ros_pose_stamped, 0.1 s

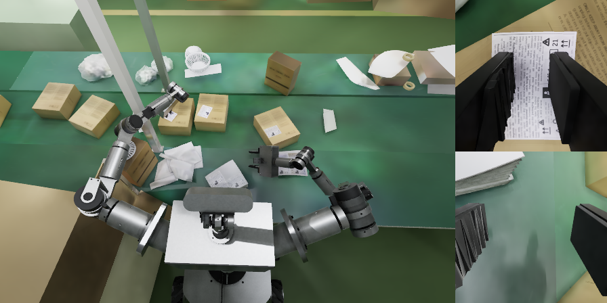R 374 -121 107, 42 57 -70, 85 1 52, 61. L 656 357 107, 20 33 -92, 87 -50 2, 24. Camera -190 -36 1198, 48 3 -87, 4 -100 -2
right_pose: {position: {x: 0.3738, y: -0.1209, z: 0.1070}, orientation: {x: -0.590, y: -0.709, z: -0.385, w: 0.021}}
right_gripper: {position: 0.0609}
left_pose: {position: {x: 0.6560, y: 0.3570, z: 0.1071}, orientation: {x: -0.847, y: -0.494, z: -0.174, w: 0.091}}
left_gripper: {position: 0.0244}

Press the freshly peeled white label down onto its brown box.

right_pose: {position: {x: 0.3771, y: -0.1250, z: 0.1105}, orientation: {x: -0.579, y: -0.717, z: -0.388, w: 0.009}}
right_gripper: {position: 0.0611}
left_pose: {position: {x: 0.6577, y: 0.3587, z: 0.1097}, orientation: {x: -0.847, y: -0.496, z: -0.169, w: 0.090}}
left_gripper: {position: 0.0221}
